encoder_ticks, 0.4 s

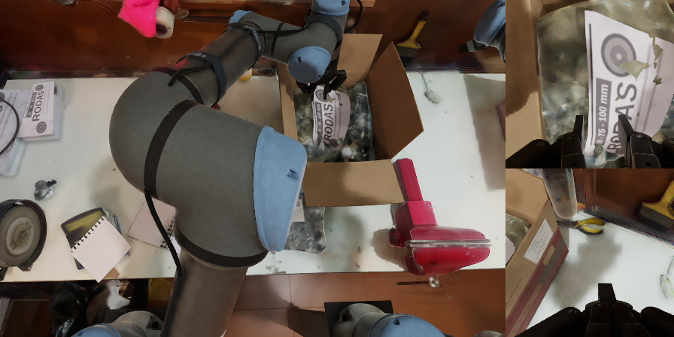R joints -113 -117 -82 -48 114 -44, 678 -583 366, 48 22 -85, 42 -91 0, 0. L joints -115 -133 -67 -63 84 -26, 643 -220 226, 5 -15 -99, -1 -99 15, 33. Camera 82 6 890, 44 -3 -90, -3 -100 2
761,713,1112,1503,3340,1548,0,741,529,1285,1326,2999,1755,33

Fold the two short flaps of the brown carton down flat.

761,713,1112,1503,3340,1548,0,735,577,1216,1360,2997,1760,32
